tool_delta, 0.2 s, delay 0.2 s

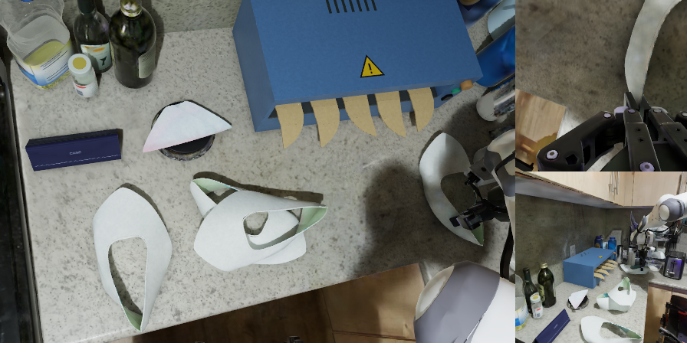R 650 900 189, -16 98 -9, 84 18 52, 6. Camera 953, 21 94 28, 98 -22 0

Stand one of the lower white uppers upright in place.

R500500500500500500526
